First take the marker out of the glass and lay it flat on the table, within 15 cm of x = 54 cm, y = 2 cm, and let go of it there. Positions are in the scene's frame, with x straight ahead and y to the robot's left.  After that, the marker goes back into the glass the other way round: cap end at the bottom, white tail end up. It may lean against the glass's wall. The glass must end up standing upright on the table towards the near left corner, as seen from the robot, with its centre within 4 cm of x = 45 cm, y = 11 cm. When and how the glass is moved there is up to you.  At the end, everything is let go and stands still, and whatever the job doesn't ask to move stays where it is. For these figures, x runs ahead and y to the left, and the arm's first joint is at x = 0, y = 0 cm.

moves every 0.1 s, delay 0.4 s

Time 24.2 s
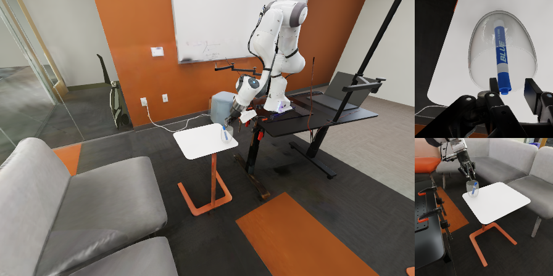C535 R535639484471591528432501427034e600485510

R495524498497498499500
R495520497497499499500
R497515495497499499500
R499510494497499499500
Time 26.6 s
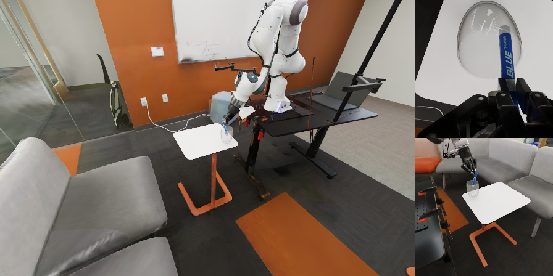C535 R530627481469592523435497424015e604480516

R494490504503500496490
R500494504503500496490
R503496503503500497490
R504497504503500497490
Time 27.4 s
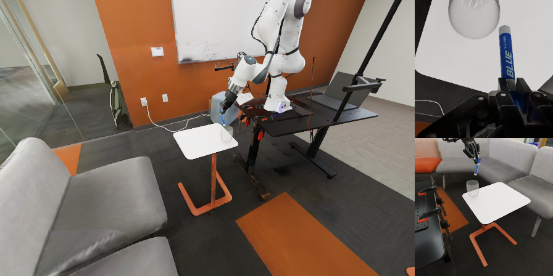C535 R525613480469592522435496424015e610475525

R501498502
R501498501
hold
hold
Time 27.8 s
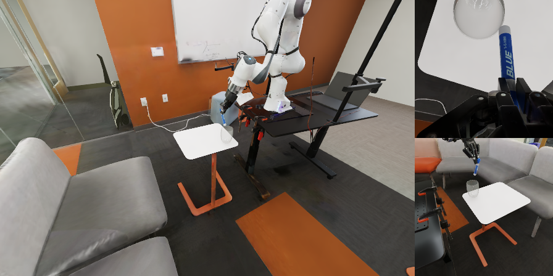C535 R525612481471593524435500424015e610475525

hold
hold
hold
hold
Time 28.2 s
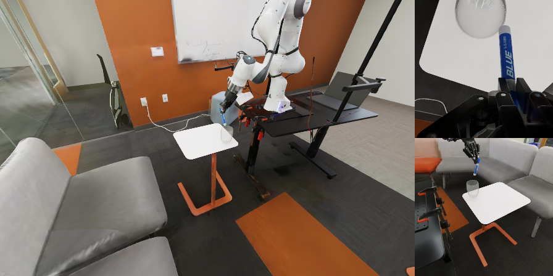C535 R525612481472593524435500424015e610475525

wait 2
R499503503499501498490
R496505506497503496490
R489511512493506492490
R481516517488509488490
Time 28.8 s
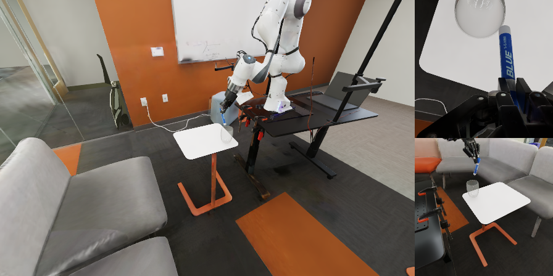C535 R525612481472593524435500424015e610474526

R471521520484512486490
R463526521481514485490
R459531521479515486490
R457535521478515486490
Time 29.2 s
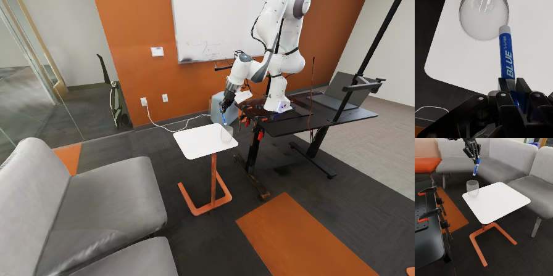C535 R525613485481596521431502428015e608475527

R456540521478516487490
R456543522478516487490
R457547522478516487490
R458549522477516487490
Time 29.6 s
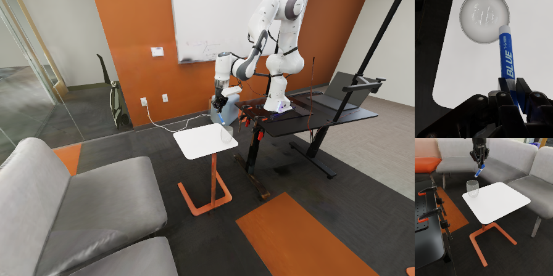C535 R518618493502600500420501440015e600478529

R458552523476516487490
R458555524476517488490
R457557525475517489490
R457559526474517490490
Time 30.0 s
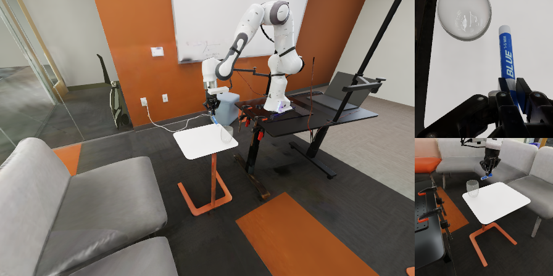C535 R508628500513596474411499454015e586485533

R461561523477516491490
R465564521480514493490
R475563514487510495490
R483561507493506496490
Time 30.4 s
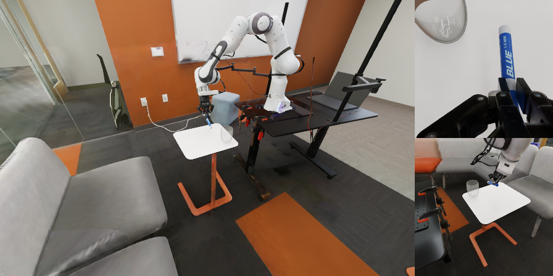C535 R498639507516583446405498469015e571498543

R490557502498503497490
R494554500500502497490
R496545502501502497490
R498540505502502497490
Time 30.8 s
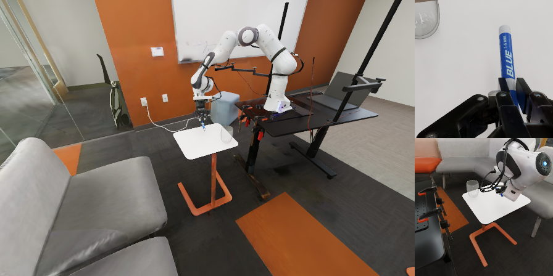C535 R491653513513571430402498480015e560514553

R499534508503502498490
R499530508503502498490
R500525508503502498490
R501523508503502498490
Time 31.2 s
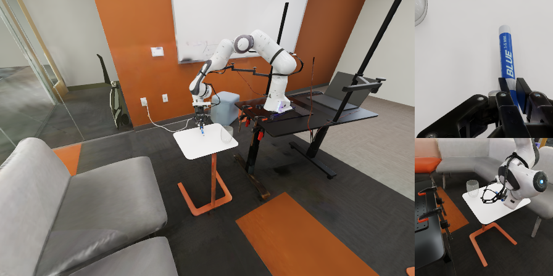C535 R490662511513569429402498480015e556523554

R502521508503502498490
R503521509503502497490
R503521509504502497519
R503521509504502497519
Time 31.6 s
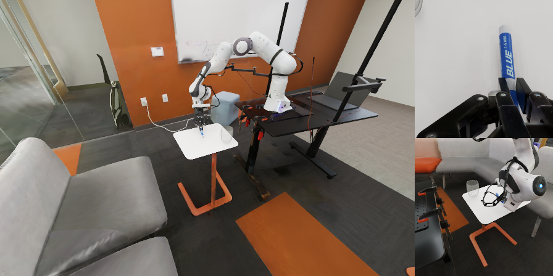C535 R489664510513569428402497480015e556526554

R503519509504502497519
R501515508504502498510
R500504506505501499500
R499494504506500500500
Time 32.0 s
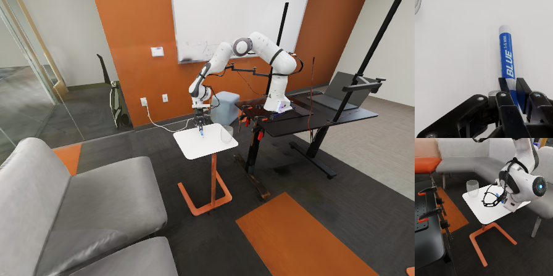C535 R489666510513568428402498480023e555527554

R499478503511500501512
R501465503516499502513
R506461498525498503515
R512460493531498504506
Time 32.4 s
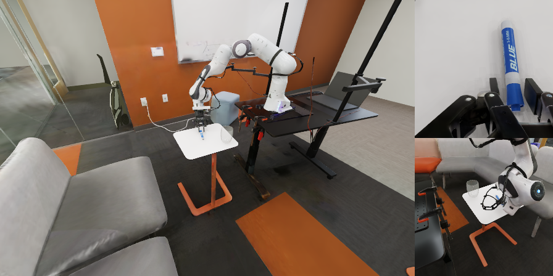C535 R489670513512570430402499482034e555528553

R518468487535498505505
R522476485537498505500
R523482486537499506500
R522486489537499506500
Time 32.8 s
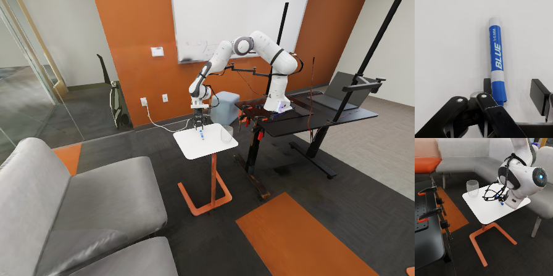C535 R485664513509582443401499483051e558521545

R519487492536500506500
R517487493536500507500
R513487493536500507500
R511490493536500508500
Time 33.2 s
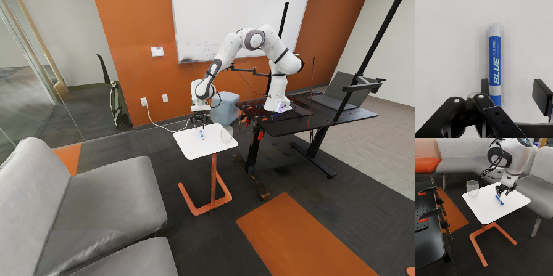C535 R487660505504597478402500482051e566512524

R510496493535500507505
R508501493534500506505
R503504496527500504500
R499505500521500503500
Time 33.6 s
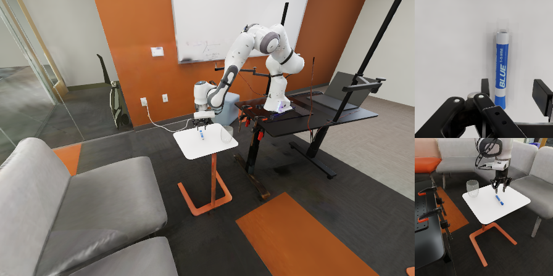C535 R490657500497599514402500482051e578513501

R496503507513500501500
R496500511508501499500
R497496512504501498500
R499494510503501497500
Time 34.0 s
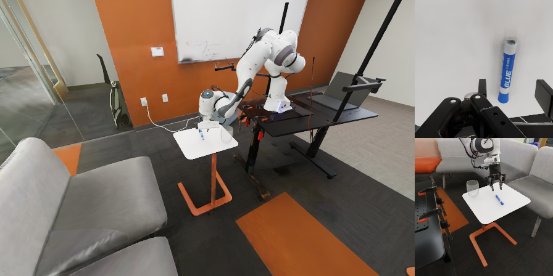C535 R494658494491591540402498481056e588521485

R502494508502501497500
R504495506502501497500
R504496505
R503497503
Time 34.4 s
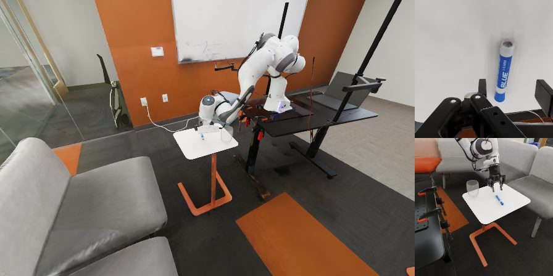C535 R492659495489589545402497481056e590526482

R503497501
R502498499
R503498498
R503499498
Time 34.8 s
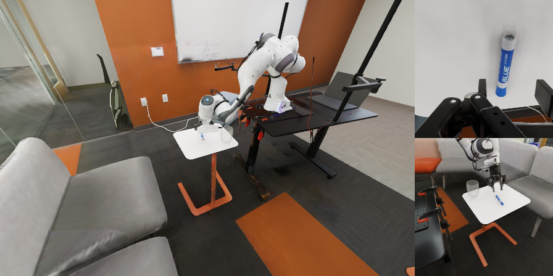C535 R492658497491588547402500481056e590526482

R503500498
R503501499
R503501500
R502501500
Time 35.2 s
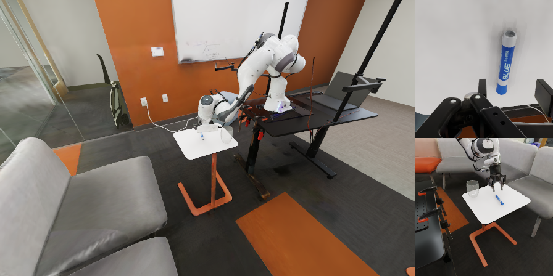C535 R492658497491588547402500482056e589526482

R502501501
hold
hold
hold
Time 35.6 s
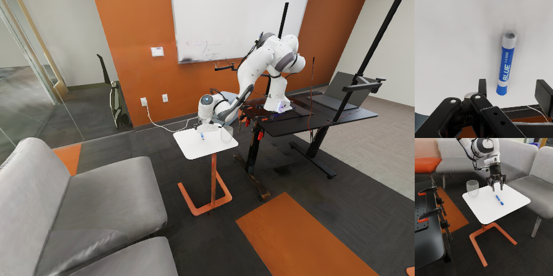C535 R492658497492588547402500482056e589525482

hold
hold
hold
R499505498500499500494
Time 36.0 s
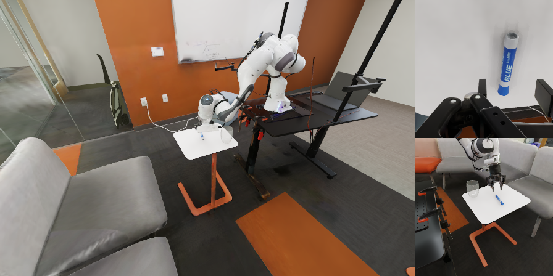C535 R493658497492588547402501482056e589525483

R498511497500499500494
R497521494500499500485
R494530493500499501490
R491533494500499502487
R488534495501498502495
R487529497501498503495
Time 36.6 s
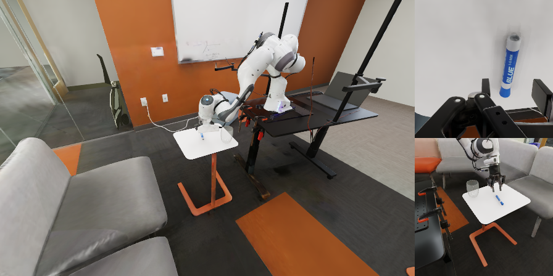C535 R494659496493588546402502482048e589526483

R486524497501498503500
R487518498500498503500
R487513498
R488511498
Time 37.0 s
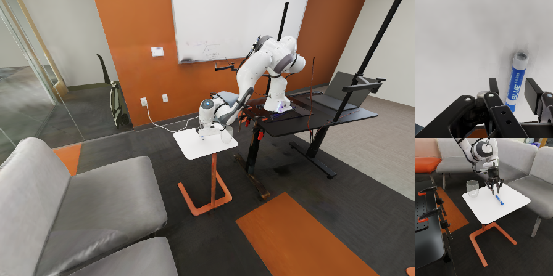C535 R495666495494589546402502482035e588529482

R489510498
R490510498
R490510498
R492510499500499501466
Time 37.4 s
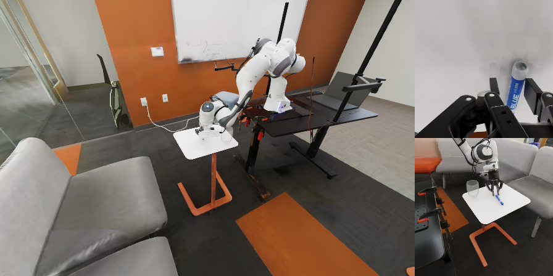C535 R495668495493588546402502481034e587532482

R494508500500500501466
R496505500500500500468
R498502499500501500479
R500500499500501500485
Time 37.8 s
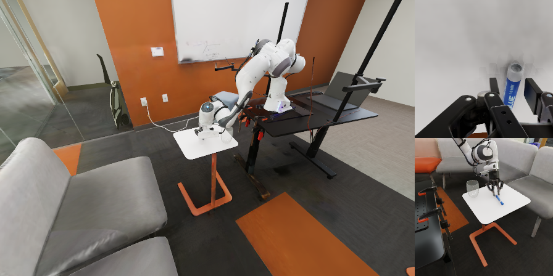C535 R493669495491588546402501480032e586533482

R501500500500501500485
R502494500500501500485
R502488500
R502472500499500499490
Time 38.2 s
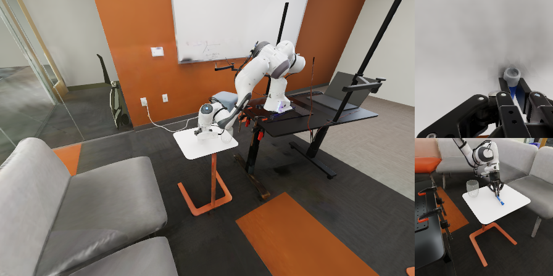C535 R491670494491588546402500480015e586535482

R503455500498500499490
R506432499496500498490
R513415500494499496490
R529408495492499494490
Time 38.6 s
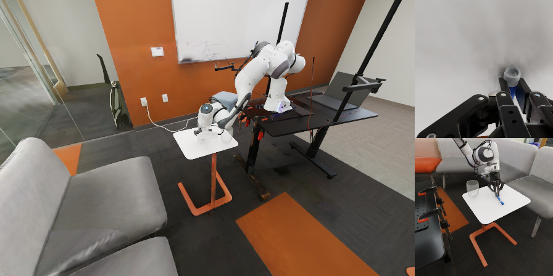C535 R491670494490588546402499481015e586533482

R545409491490499493490
R565423482487499492490
R581437476485499491490
R592452472484499491490
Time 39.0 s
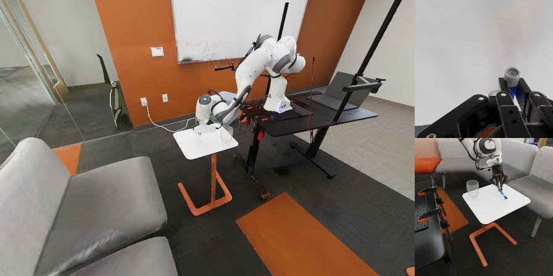C535 R486652492488590541402496481015e589522485

R596462470483498491490
R588470473484499493490
R579475477485499494490
R562481485488500496490
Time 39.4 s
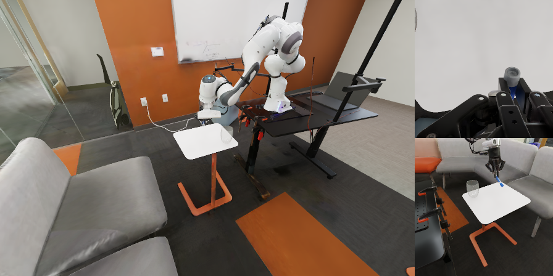C535 R499633483491595529402497482015e598503491

R549486491491500497490
R535490498494500497490
R526494501496500498490
R520496502497500498490
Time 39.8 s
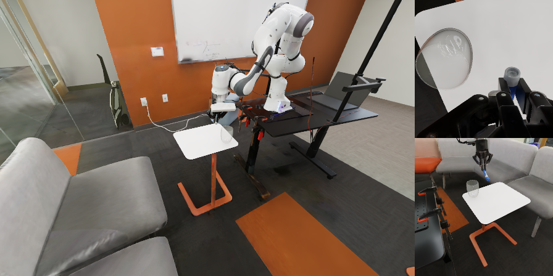C535 R518626474496599516402499481015e607490499

R517497502497500499490
R516497502
R516497501
R515497501
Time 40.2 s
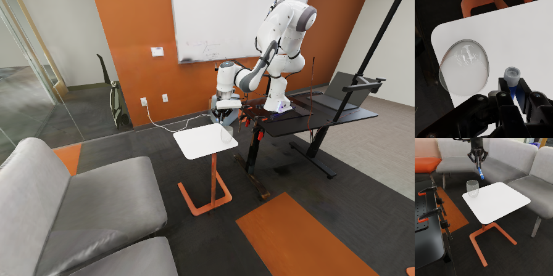C535 R522624473497599513402500482015e609486503

R511497501
R506498501
R502499501
hold
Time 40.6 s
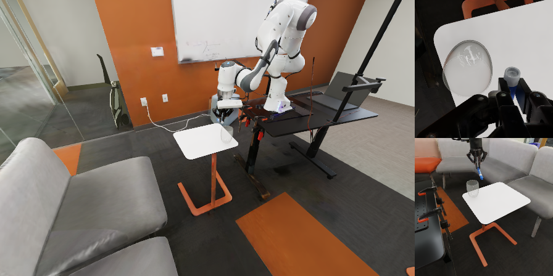C535 R525624473498599511402500481015e610484504

R497501501
R497501500
R497501501
R497501501
